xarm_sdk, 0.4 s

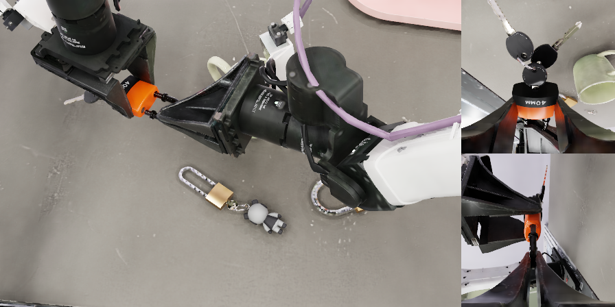R 240 91 165, 40 89 -20, -3 -21 -98, 7. L 265 146 160, 1 -1 -100, 91 -42 1, 42. Camera -114 -10 728, 48 5 -88, 8 -100 -1
right.set_servo_cartesian([240.5, 91.1, 164.8, -101.7, -3.5, -23.4])
right.set_gripper_position(64)
left.set_servo_cartesian([265.2, 146.3, 159.8, 179.5, 0.3, 65.3])
left.set_gripper_position(392)

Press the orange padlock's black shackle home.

right.set_servo_cartesian([246.2, 99.8, 164.5, -102.3, -3.7, -24.1])
right.set_gripper_position(0)
left.set_servo_cartesian([263.0, 148.1, 160.5, 180.2, 0.5, 65.0])
left.set_gripper_position(0)
